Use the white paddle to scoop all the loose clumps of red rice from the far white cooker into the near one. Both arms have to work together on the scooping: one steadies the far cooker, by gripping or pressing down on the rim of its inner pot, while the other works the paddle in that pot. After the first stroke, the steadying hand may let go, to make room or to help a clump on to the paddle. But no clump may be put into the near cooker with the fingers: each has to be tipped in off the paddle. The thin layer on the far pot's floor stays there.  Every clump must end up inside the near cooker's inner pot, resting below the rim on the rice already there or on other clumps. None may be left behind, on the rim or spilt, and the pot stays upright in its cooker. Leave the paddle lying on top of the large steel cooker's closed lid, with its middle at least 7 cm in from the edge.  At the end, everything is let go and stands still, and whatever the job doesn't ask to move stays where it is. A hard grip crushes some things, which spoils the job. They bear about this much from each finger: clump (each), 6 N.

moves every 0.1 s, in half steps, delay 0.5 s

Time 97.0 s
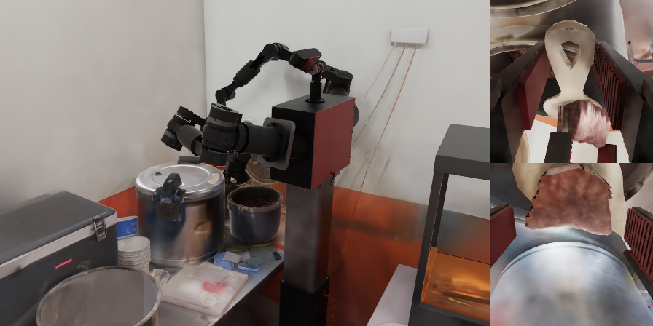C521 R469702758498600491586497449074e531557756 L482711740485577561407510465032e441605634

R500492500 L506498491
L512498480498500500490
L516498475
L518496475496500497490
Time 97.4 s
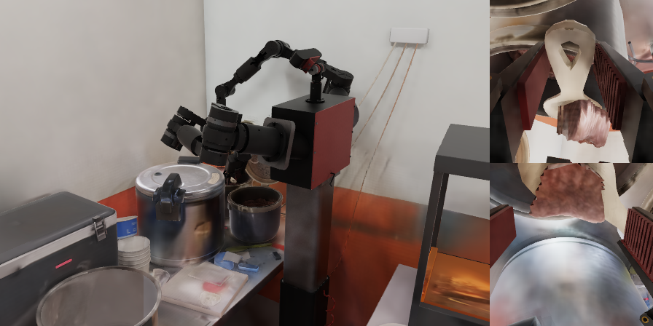C521 R470696757499600491586496450074e532554755 L482711740485577561407510465032e441604634

L517496477
L515496477498498500490
L515498479
L517496479496500499490
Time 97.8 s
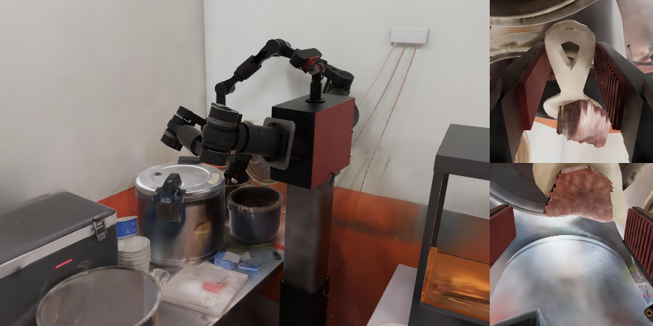C521 R469695757498600491586497450074e533553755 L483711738485578561407509465032e441604634

L517496477
L518496475
L516498475498500500490
L515498477496500497490
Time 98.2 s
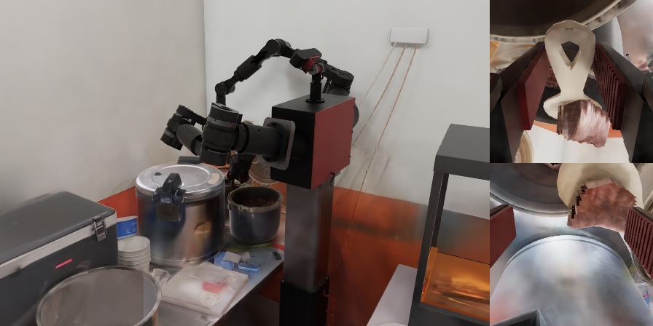C521 R469695757498600491586497449074e533553755 L486710733485579559407509464032e441603634

L517496477
R500500502 L515496479498498500490
L515498479
R502500500 L517496477498500500490e500508500
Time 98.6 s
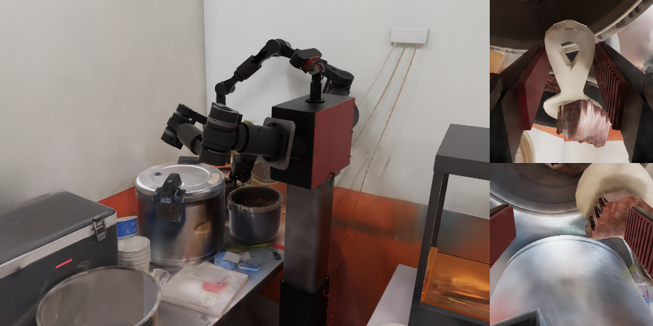C521 R469695757498600491586497449074e533553755 L490710728485580557407509463032e441602634

R502502502 L518496475496500499490e498508500
L518498475
R502500502498502500500 L517498477496500497490
L518498475
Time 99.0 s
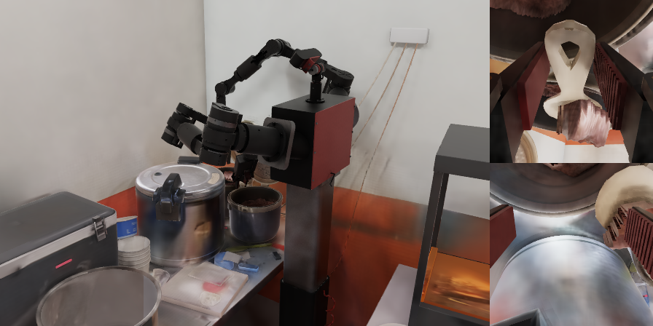C521 R469695758498600491586497449074e533553755 L493709723486582556408509463032e441602635

L515496479
R502502502 L515498479496498499490
L515500477495496497490
R504500503 L516500475493498496490
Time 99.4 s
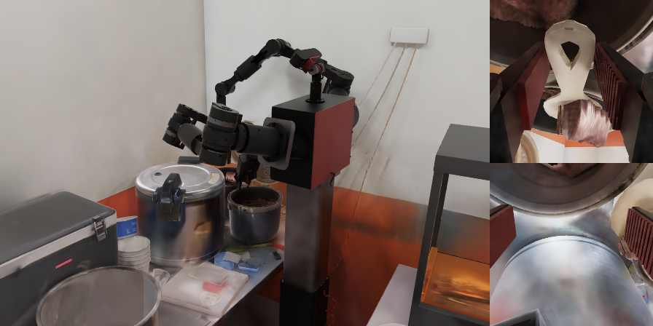C521 R470695758498600491586497449074e533553755 L496708719486583554408509462032e442602635

R504500503498502498500 L516500473493498496490
L516500475495498497490
R502502502 L516500475494498499490
L514504474491496496490
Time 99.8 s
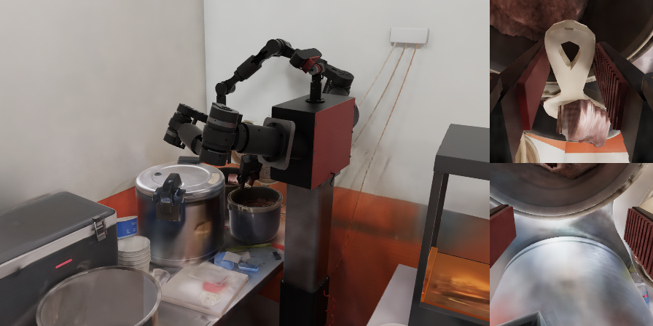C521 R470695758499600490586496449074e533553756 L499708714486584552408509461032e442602635

R502500502 L512506474489496494490
R504500503 L510506473489496494490
R504502503498502498500 L510506473487494495490
R504502503 L510506473487494495490
